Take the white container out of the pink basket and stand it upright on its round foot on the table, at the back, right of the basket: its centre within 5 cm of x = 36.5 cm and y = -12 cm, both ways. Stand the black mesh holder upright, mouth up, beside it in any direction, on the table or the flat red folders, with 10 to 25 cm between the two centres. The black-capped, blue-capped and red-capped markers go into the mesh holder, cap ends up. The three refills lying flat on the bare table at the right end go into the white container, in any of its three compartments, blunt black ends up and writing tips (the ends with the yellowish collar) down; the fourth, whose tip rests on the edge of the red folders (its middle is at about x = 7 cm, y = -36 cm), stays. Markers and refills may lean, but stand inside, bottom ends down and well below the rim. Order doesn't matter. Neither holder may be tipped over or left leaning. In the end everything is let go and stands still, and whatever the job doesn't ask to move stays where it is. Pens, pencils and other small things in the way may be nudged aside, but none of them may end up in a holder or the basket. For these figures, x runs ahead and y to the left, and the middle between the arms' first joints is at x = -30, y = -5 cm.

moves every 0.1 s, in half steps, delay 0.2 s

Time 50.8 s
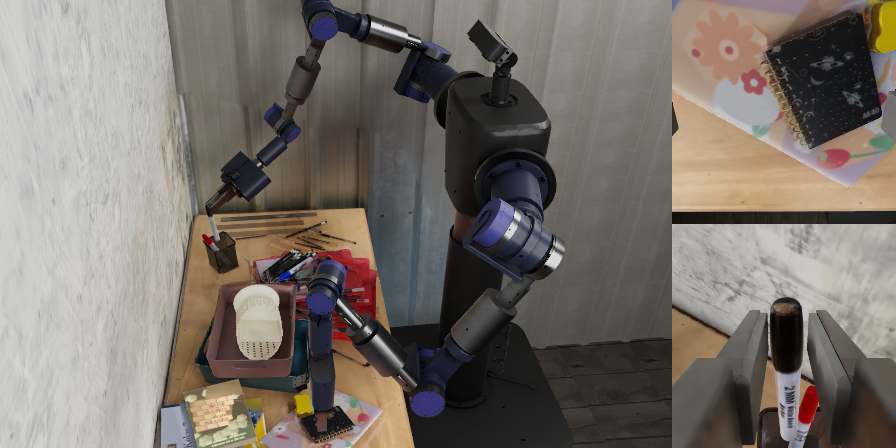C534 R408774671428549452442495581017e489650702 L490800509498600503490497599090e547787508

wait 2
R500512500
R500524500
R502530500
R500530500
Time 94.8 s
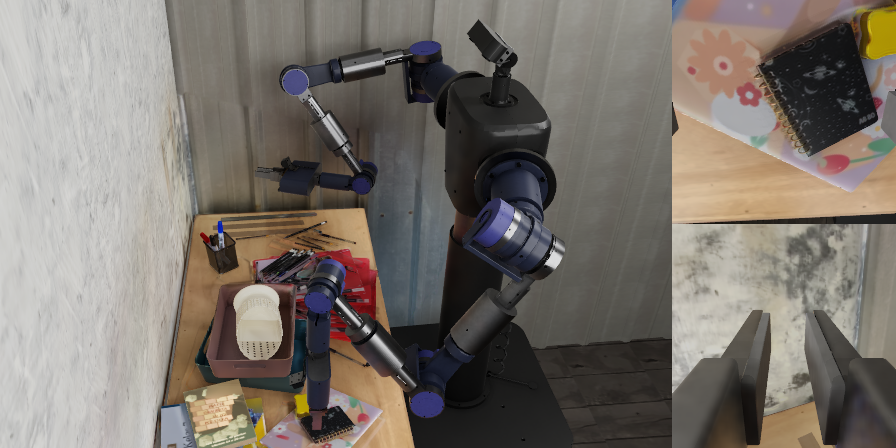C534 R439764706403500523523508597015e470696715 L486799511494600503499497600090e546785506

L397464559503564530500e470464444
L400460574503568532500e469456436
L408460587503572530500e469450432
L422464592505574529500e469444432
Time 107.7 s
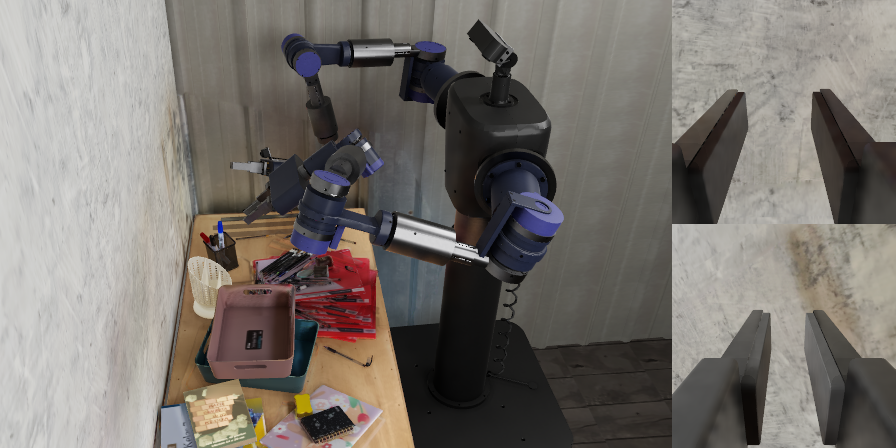C534 R426737670410474466458542580015e480673700 L444737604422562490513500401028e495671527

R520414410506436503500e562424462
R521430432512448499500e560434470
R517446452516460500500e551448475
R513462469514472499500e540464482
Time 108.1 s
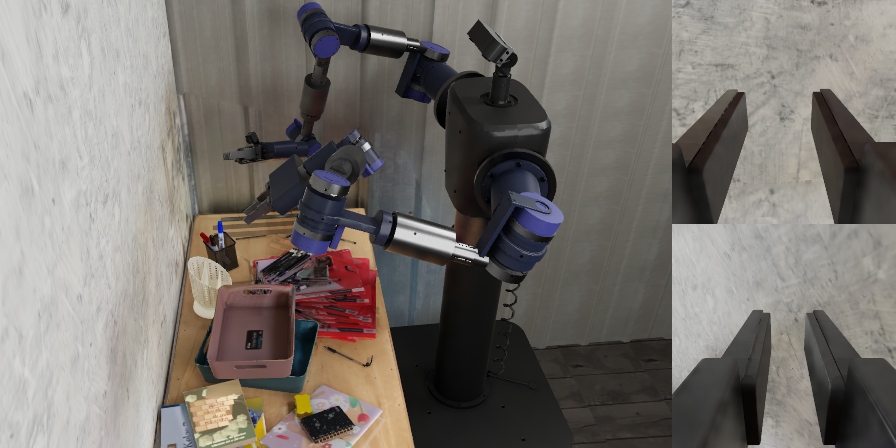C534 R429718648438470428424542549015e492657692 L444737604422562490513500401028e495671527

R508480485510484499500e523480490
R503492494504494500500e508492497
hold
hold
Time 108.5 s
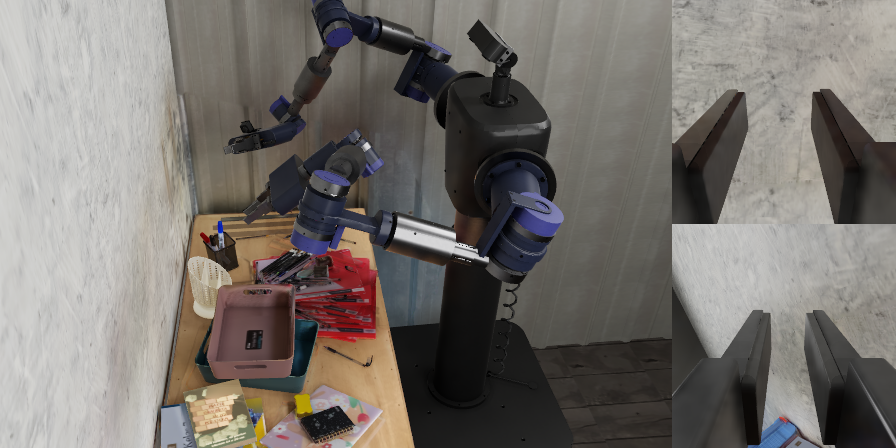C534 R431711642451477416416539538015e499650689 L444737604422562490513500401028e495671527

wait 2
R500506498500498498500e500502500
R501522494503494492500e496506498
R501544490508490485500e494512497
R501564488511486477500e490518495
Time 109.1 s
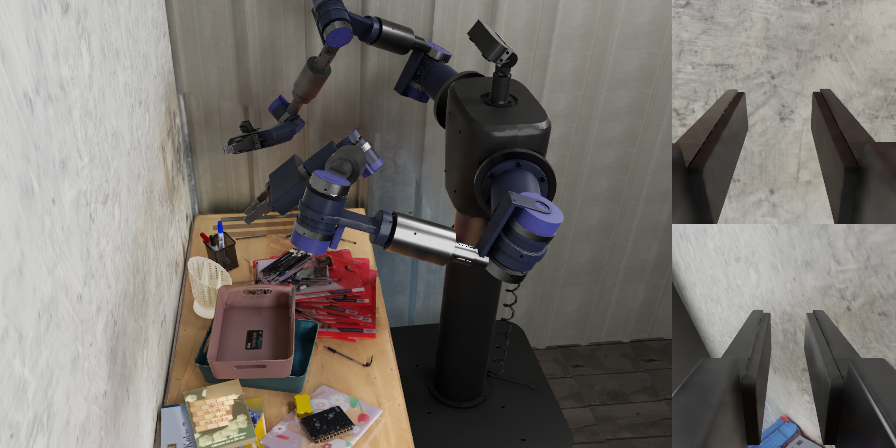C534 R431712642452478415416540537014e499650689 L444737604422562490513500401028e495671527

R503586486513482469500e489526493
R507606489520480464500e487532493
R510624497525480458500e485536492
R513638507529482455500e483542492
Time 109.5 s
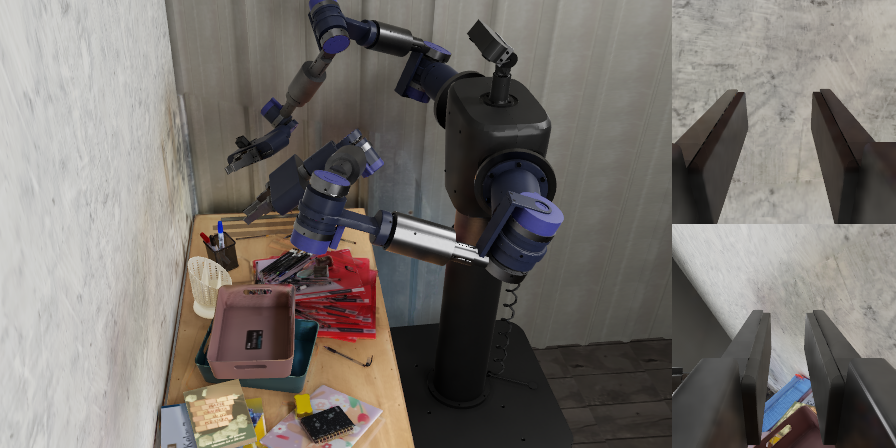C534 R431727639460494409421553531014e497655688 L444737604422562490513500401028e495671527

R518652522535484453500e483546490
R520660536541486452500e485548490
R518664554547488453500e485552492
R516662574551492455500e485554492
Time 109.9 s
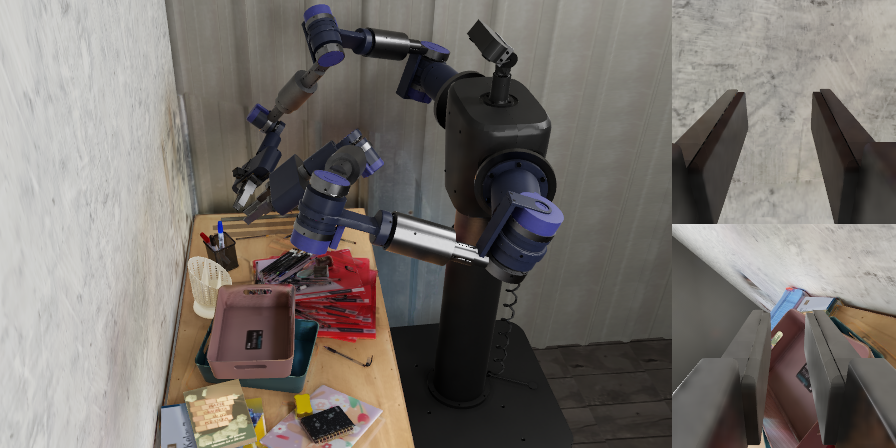C534 R435757642475527407439570537014e493664686 L444737604422562490513500401028e495671527

R514656592555498460500e487556493
R509648608556502464500e489556493
R499634619558504470500e488558495
R490618628559506476500e490554497
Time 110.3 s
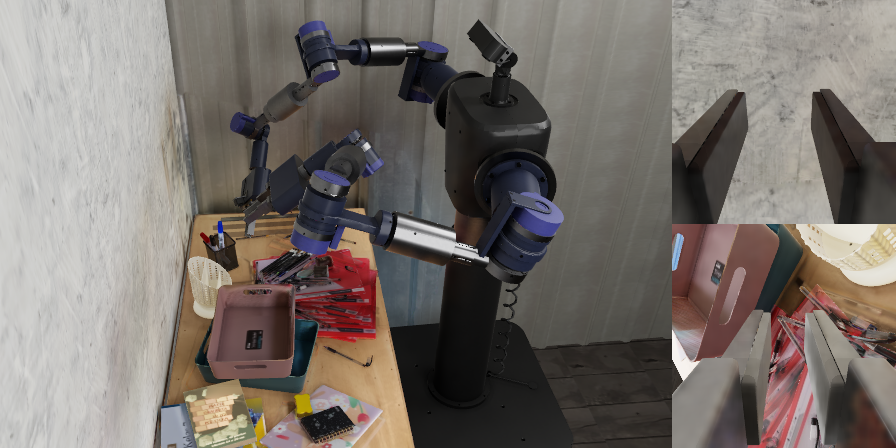C534 R437791659494565424461568562014e490675684 L444737604422562490513500401028e495671527

R482600629558506484500e492552497
R474582626553506490500e494550497
R467564619549508495500e496548498
R460550608546506499500e498544498
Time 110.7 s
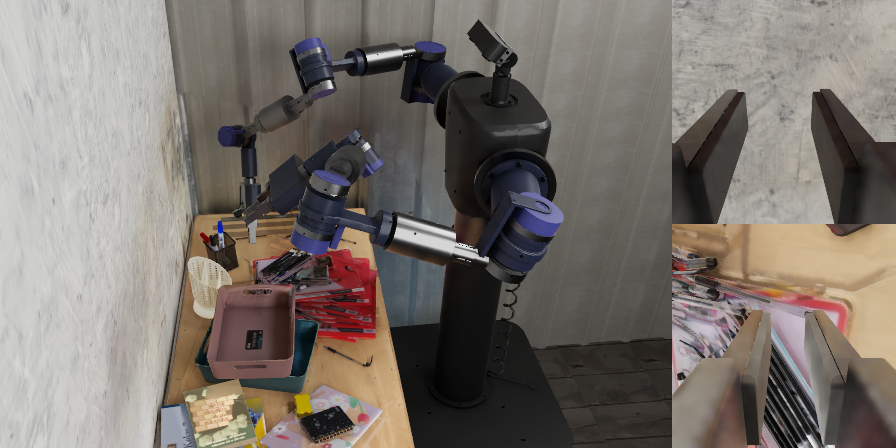C534 R435814685503591458475541588014e488686683 L444737604422562490513500401028e495671527

R458536590540504502500e498538500
R462524574532504505500e500530500
R468516559526504505500e500524498
R473510541518502504500e500518500
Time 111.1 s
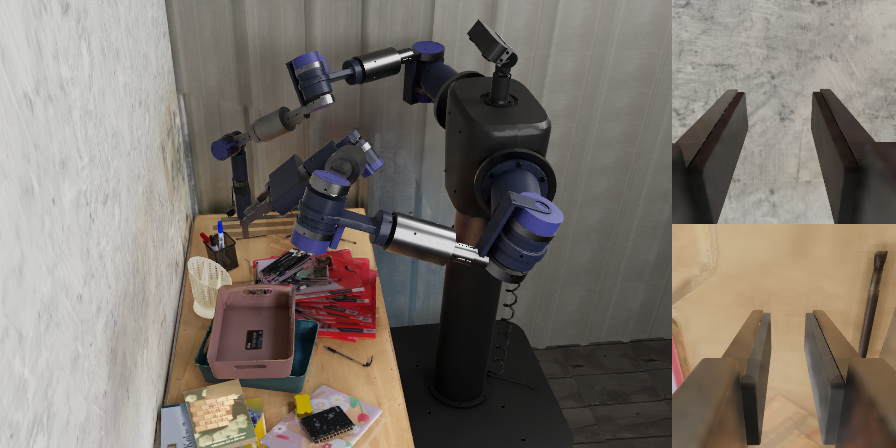C534 R426824707502599488481512597014e488694683 L444737604422562490513500401028e495671527

R486504523510500503500e500510500
R495502510e502504498
hold
hold
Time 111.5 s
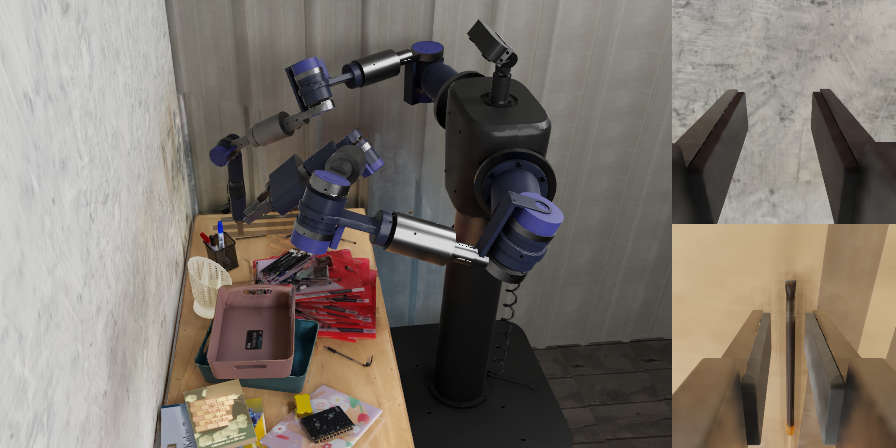C534 R422825714499600499482501598014e488698683 L444737604422562490513500401028e495671527

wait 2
R498502500
R498504498
R498504498
R498504500
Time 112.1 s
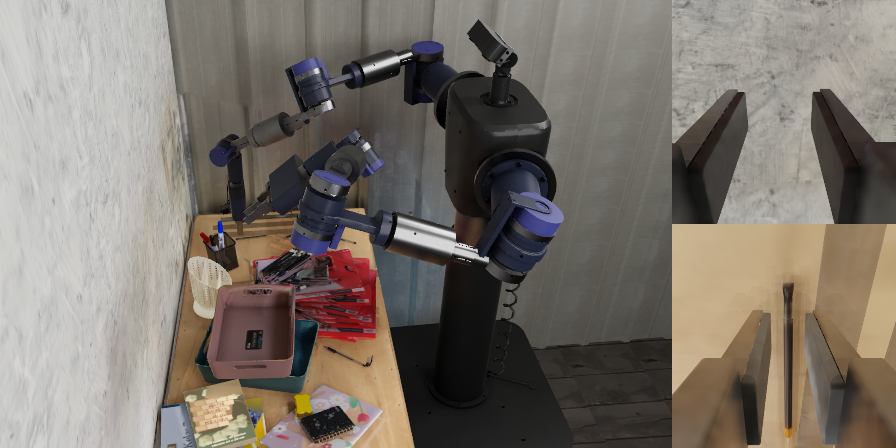C534 R422826714499600500482500598014e488698683 L444737604422562490513500401028e495671527

R498506500
R498506500
R498504500e493490509
R498504500e493488509
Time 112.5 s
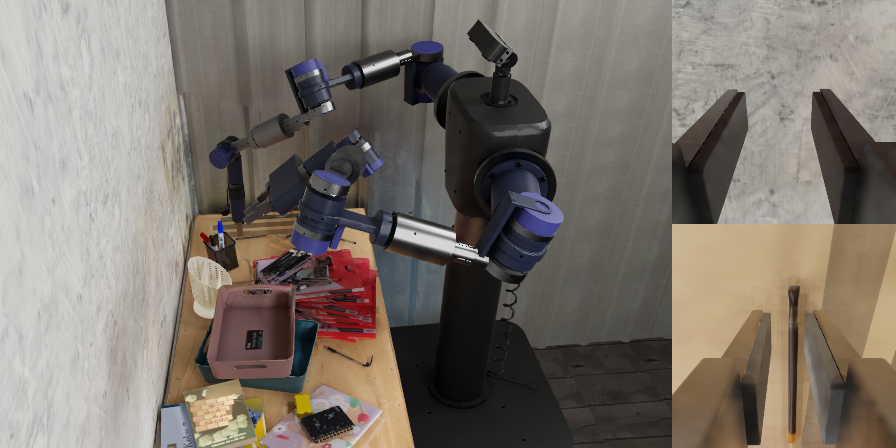C534 R422827713499600500481500598014e487699683 L444737604422562490513500401028e495671527

R498504500500498500500
R498504500
R498504500
R496504500
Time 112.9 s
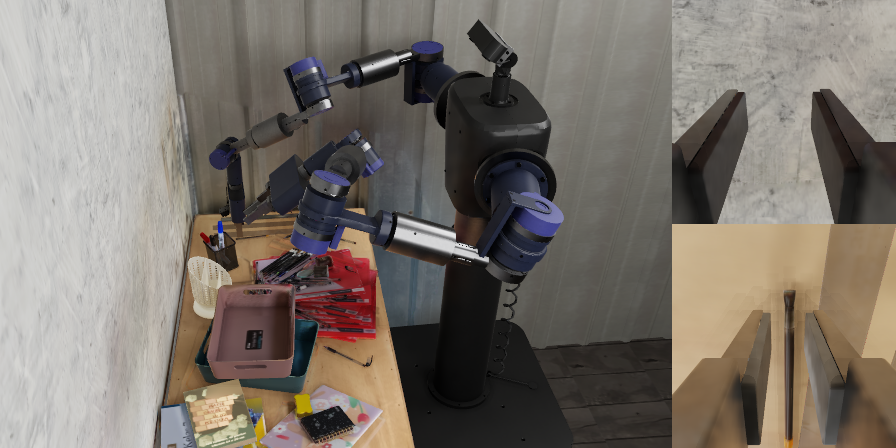C534 R421827714499600500481500598014e486698685 L444737604422562490513500401028e495671527

R498506500
R500506500
R500506500
R498504500e495494508
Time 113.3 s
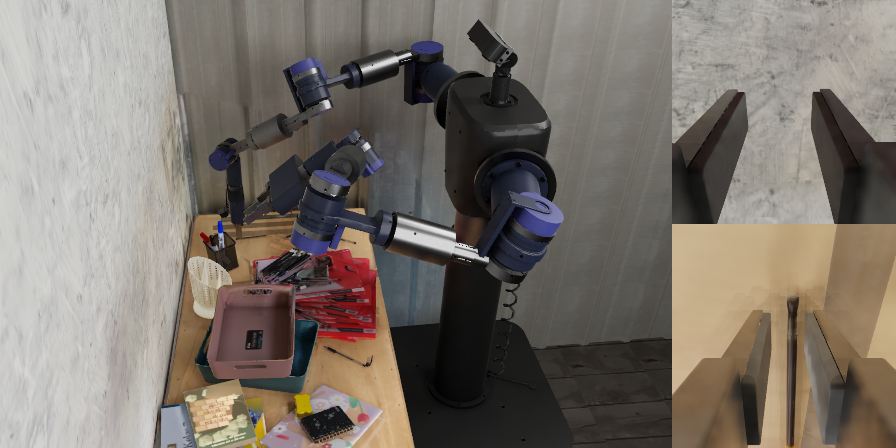C534 R421828714499600500481500598014e486699685 L444737604422562490513500401028e495671527

R500504500e493492507
hold
R498502502
hold
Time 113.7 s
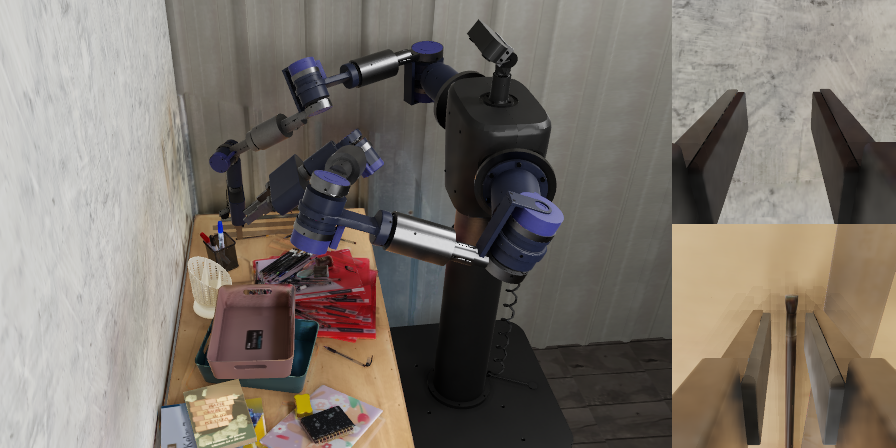C534 R421830714499600500481500598014e486698686 L444737604422562490513500401028e495671527

R500502500
R500504500
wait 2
R500504500
R500504500
hold
R500502500
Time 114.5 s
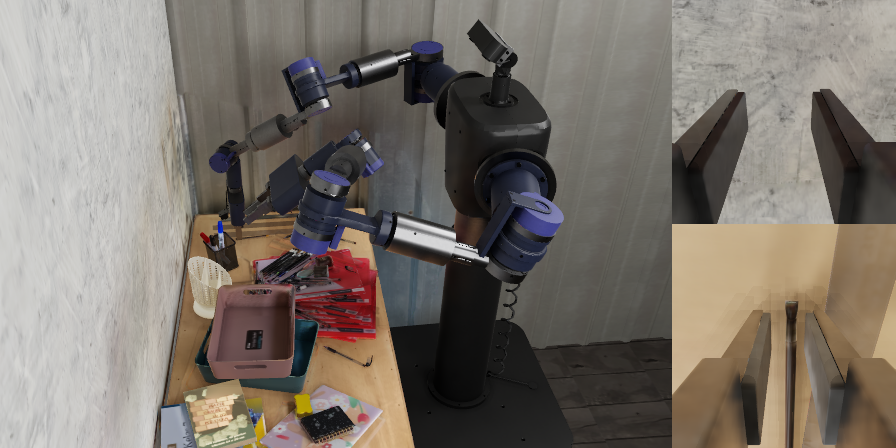C534 R420830714499600500481500598014e485699686 L444737604422562490513500401028e495671527

R500504500
R500504500
Re495494508
R500502500e495494508
R500500500
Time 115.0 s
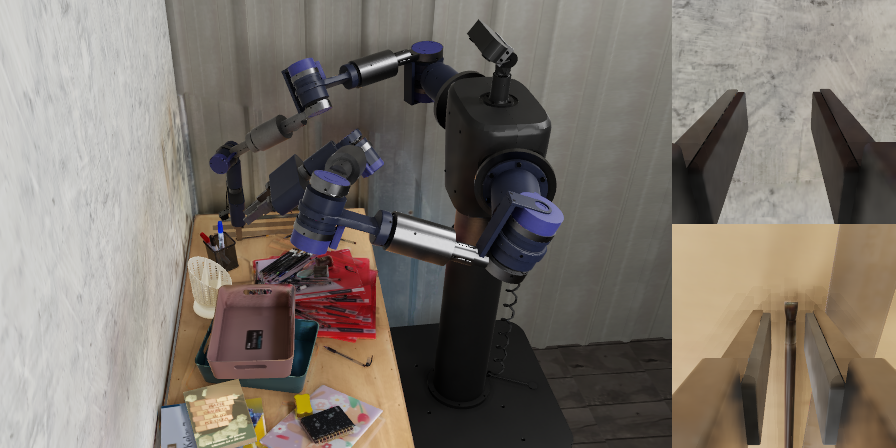C534 R421831714499600500481500598014e485699686 L444737604422562490513500401028e495671527

hold
hold
hold
R500500500500500500486
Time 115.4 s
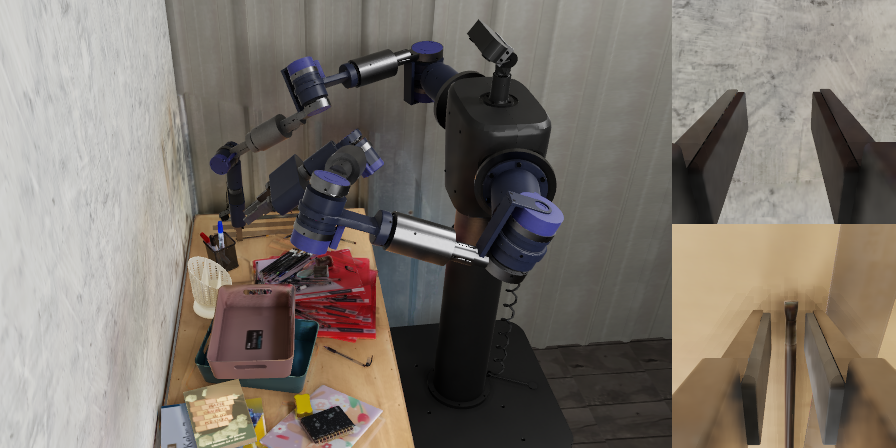C534 R421831714499600500481500598014e485699687 L444737604422562490513500401028e495671527

R500500500500500500486
R500500500500500500495
R500500500500500500495
R500500500500500500495
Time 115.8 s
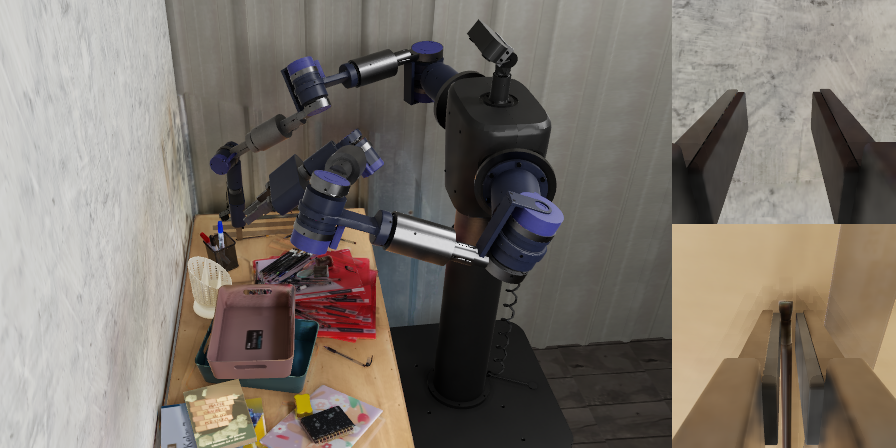C534 R421831714499600500481500598006e485698687 L444737604422562490513500401028e495671527

R500460500
R500420500
R497406468493494513495
R503412436483486526495
R506416422481484530495
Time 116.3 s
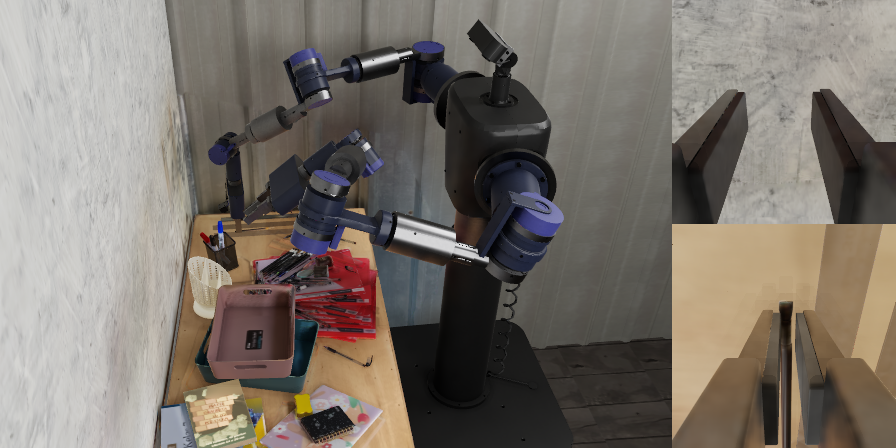C534 R421821713497600499480500598006e487690685 L444737604422562490513500401028e495671527

R504416426481486530495
R503420430481486530495e527376527
R503422434480486532495e519378550
R503424436480486532495
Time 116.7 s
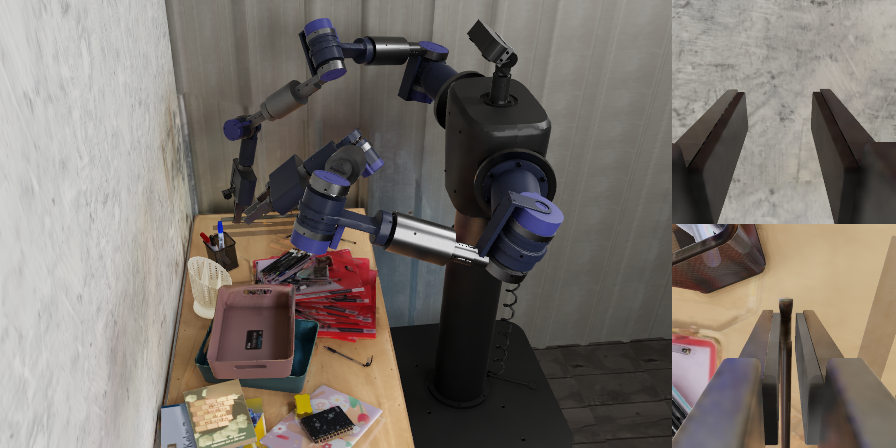C534 R422804698478596485467507594006e495668682 L444737604422562490513500401028e495671527

R502428440481488530495
R504432444479488528495e506432559
R504436446479488528495e505450545
R501440450479488528495
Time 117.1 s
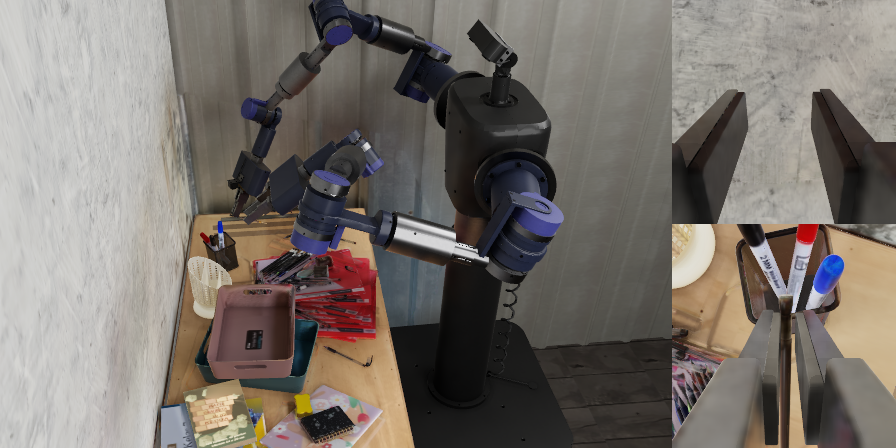C534 R423789685459586468453510588006e499648691 L444737604422562490513500401028e495671527

R503442452481486530495
R503468474488492517495
R500492496
hold
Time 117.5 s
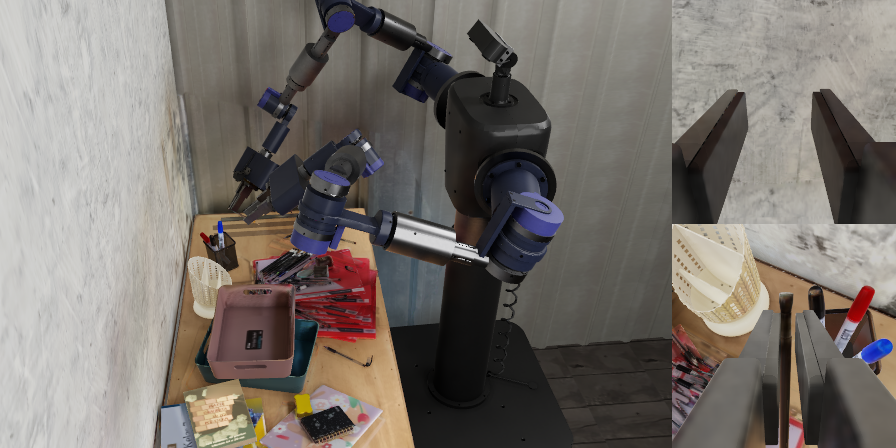C534 R424778675448571453442511581006e500642695 L444737604422562490513500401028e495671527

hold
hold
R494502483498496504495e494510495
R479506437493482513495e479534490
R464510384485466525495e461564486
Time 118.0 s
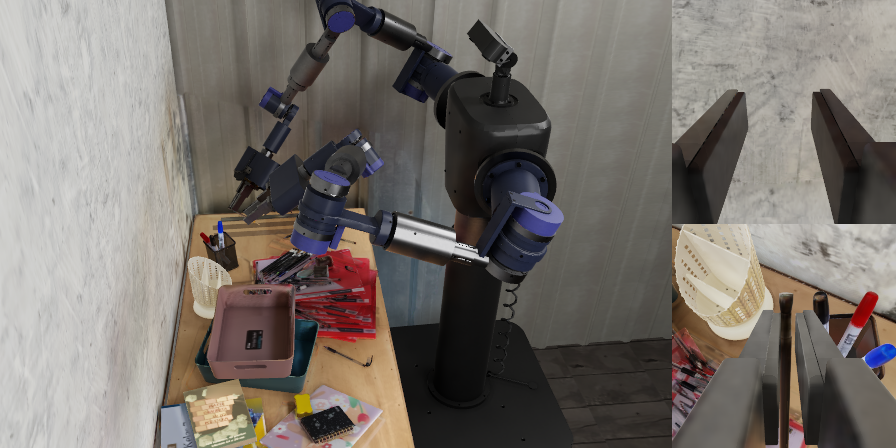C534 R424777674447570452441511580006e499644694 L444737604422562490513500401028e495671527

R462510347478456534495e449590485
R469506336473452541495e447606484
R480498345471456545495e451614487
R492494370473466543495e463606490
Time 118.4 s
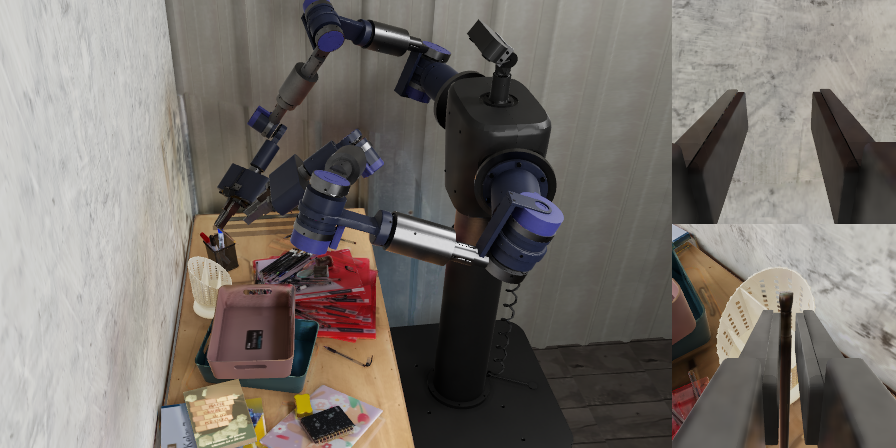C534 R416777648450552430420504560006e492657692 L444737604422562490513500401028e495671527

R500492405476478536495e472588495
R504494448484488522495e484556498
R502500482493496509495e494524499
hold
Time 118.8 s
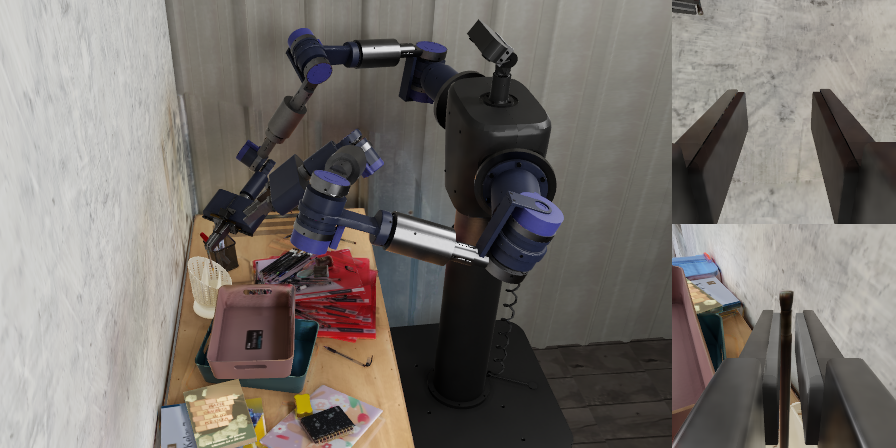C534 R415775623457524413410489541006e485676690 L444737604422562490513500401028e495671527

hold
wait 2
R500510500
R500524500
R500530500
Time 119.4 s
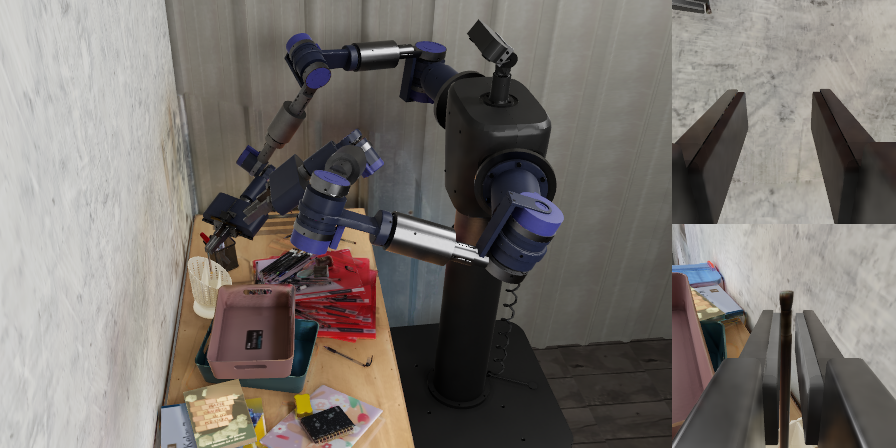C534 R415775622458521412410487541006e484679690 L444737604422562490513500401028e495671527

R500530500
R500530500
R500530502
R500522502
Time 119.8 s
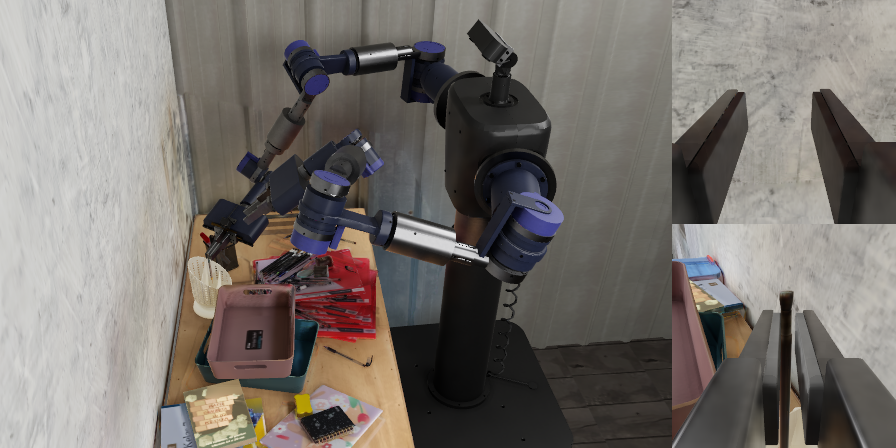C534 R415781622458521412410487541006e483684690 L444737604422562490513500401028e495671527

R500522500e491516511
R500526500e491520511
R500530502
R502530500
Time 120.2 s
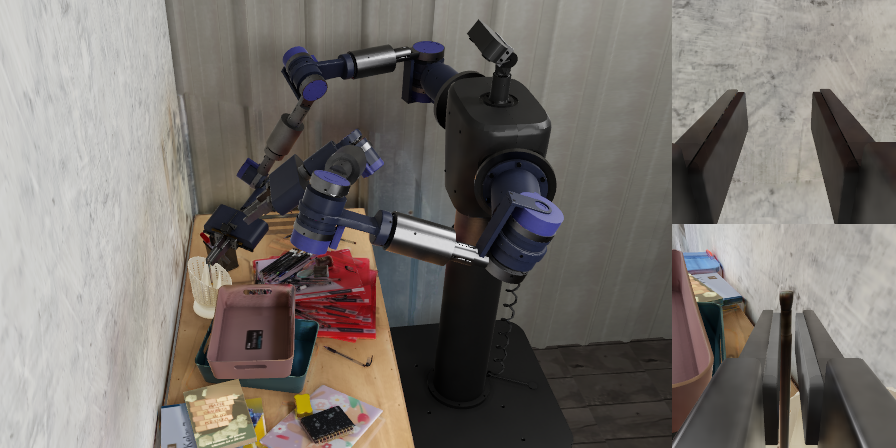C534 R414786622458521412410487540006e482688691 L444737604422562490513500401028e495671527

R502530500
R500530500
R500524500
R500520500
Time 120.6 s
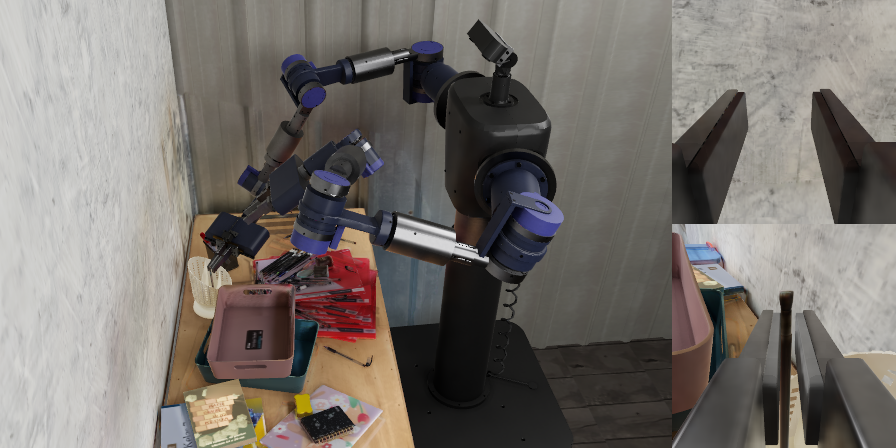C534 R415792622458521412409487540006e481694692 L444737604422562490513500401028e495671527

R500518500
R500512500500500500514
R500506502500500498508
hold
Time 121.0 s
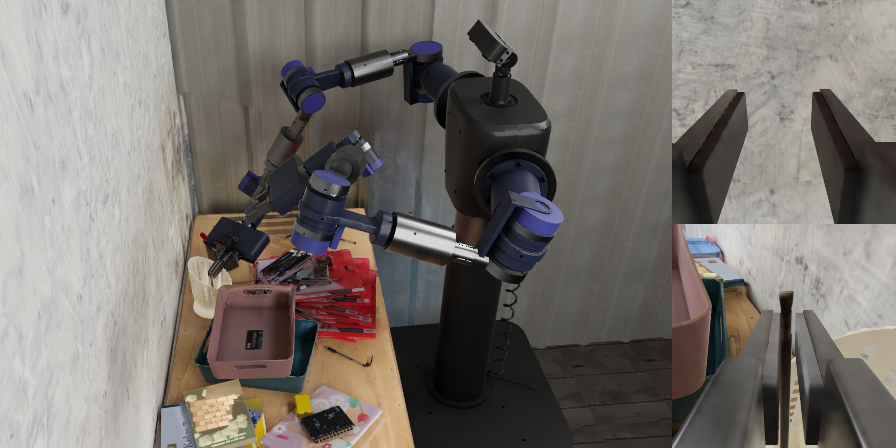C534 R415796622458521412409487540010e480698692 L444737604422562490513500401028e495671527

hold
hold
hold
hold
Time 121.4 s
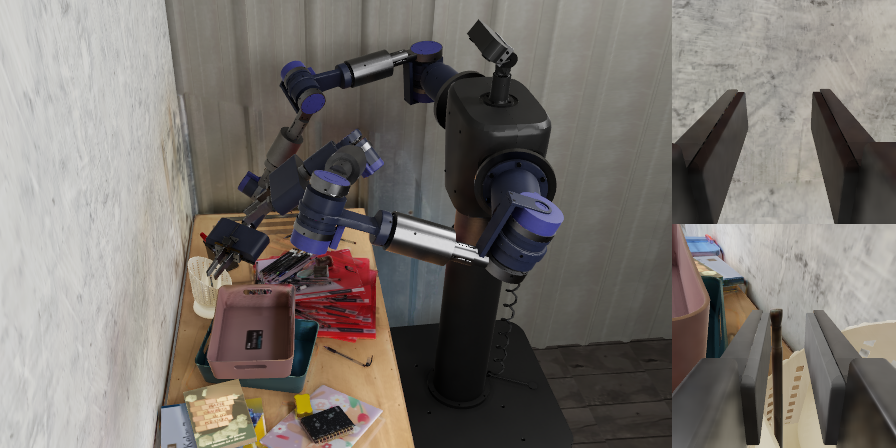C534 R415796622458521412409487540015e480696692 L444737604422562490513500401028e495671527

R512458521
R521414545
R519416544505510490500
R522440539508522479500
R523450533509526475500
R521452530509526475500
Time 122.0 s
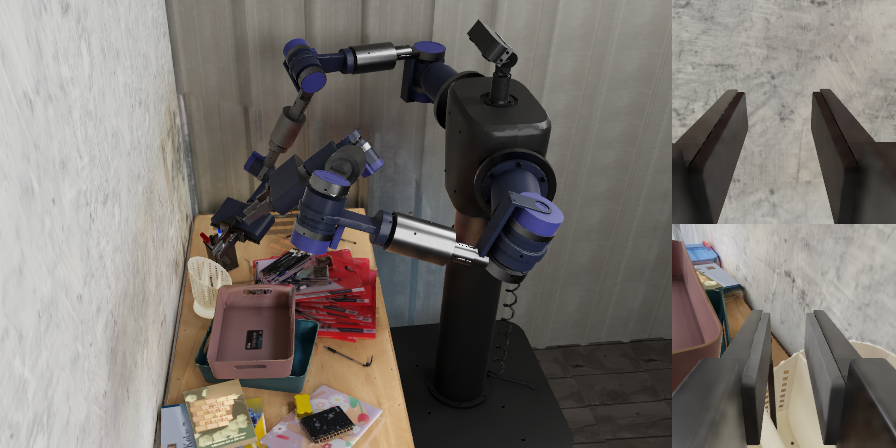C534 R418784631454526415411491545015e482680693 L444737604422562490513500401028e495671527

R521456528509526475500
R521458526509528475500
R518460524509526475500e544404519
R518462524509526475500e543410527
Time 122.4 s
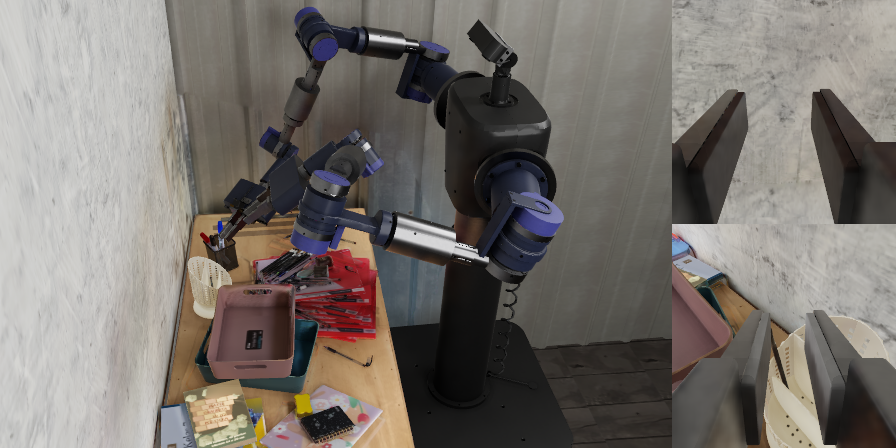C534 R423775638445541428422504562015e490658693 L444737604422562490513500401028e495671527

R516466524509526475500
R514470520511526475500
R512472517511526475500
R512474515509526475500
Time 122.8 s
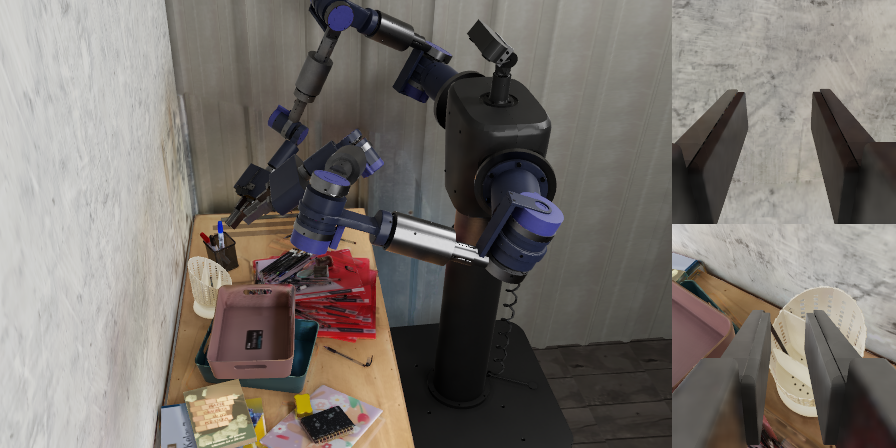C534 R427769643442557442437513577015e500640697 L444737604422562490513500401028e495671527

R510476515509526475500
R511478513509526475500
R507482511509526475500
R507486509509526475500
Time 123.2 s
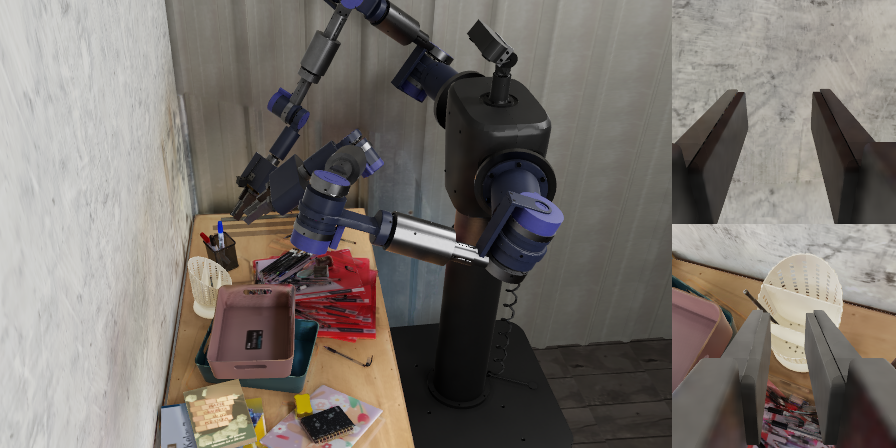C534 R430765647444572459457518589015e506630703 L444737604422562490513500401028e495671527

R504492504504516484500
R500496498500504496500
hold
hold
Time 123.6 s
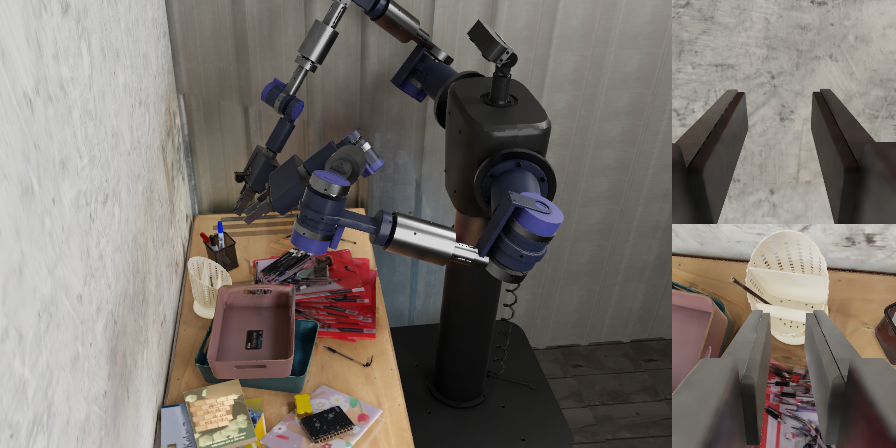C534 R431762648450581469472519594015e506626709 L444737604422562490513500401028e495671527

hold
R508524519501504494500e490508501
R529586563504518480500e466528502
R562656619508532463500e437556505
R601700666513542451500e416582513
R638712696518552444500e412598515
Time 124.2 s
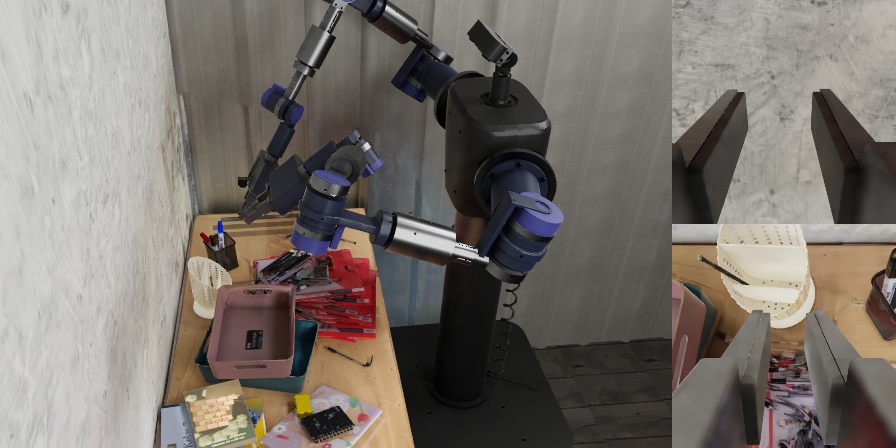C534 R435774657456586475484520597015e501631710 L444737604422562490513500401028e495671527

R665696703522554444500e418606515
R671658687521552450500e432602517
R651610649520540462500e450584515
R597560593512528477500e471552509
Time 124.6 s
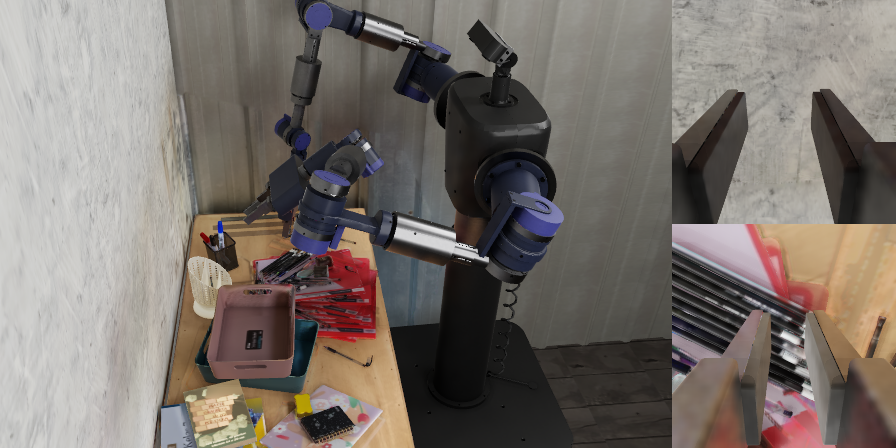C534 R465815696487599498525505597015e485649714 L444737604422562490513500401028e495671527

R538522536505508490500e490522503
R507504507
hold
hold
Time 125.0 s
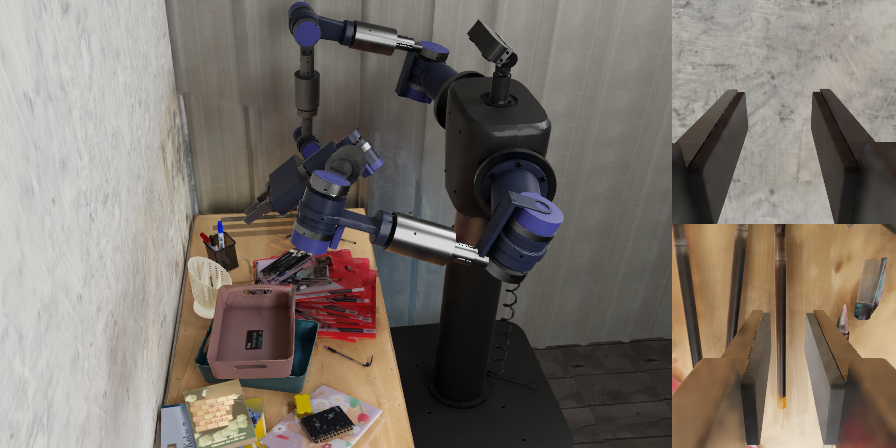C534 R482827713503600507540493592015e478660716 L444737604422562490513500401028e495671527

hold
R498502500
R498504500
R498504500
R498504502
R498506502
R498506500
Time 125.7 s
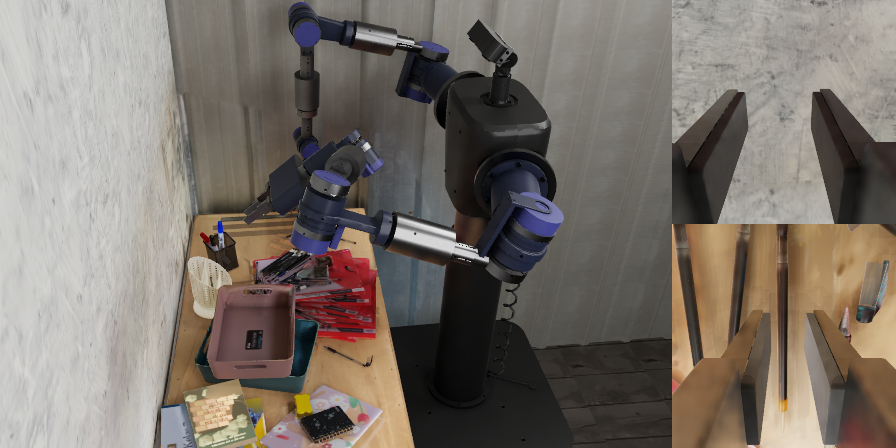C534 R482827713503600507540493592015e478660716 L444737604422562490513500401028e495671527

R498504500
R498504500
R496504500
R496504500
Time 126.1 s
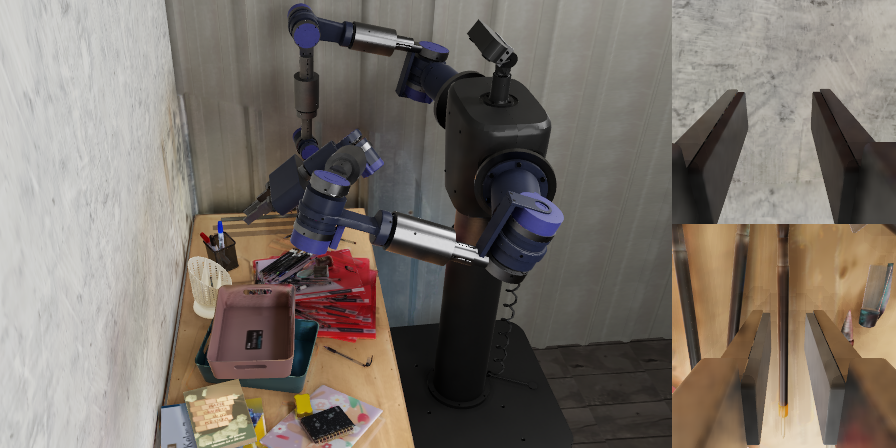C534 R481828713503600507540492592015e478661716 L444737604422562490513500401028e495671527

R498506502
R498506502
R498504500
R498504500
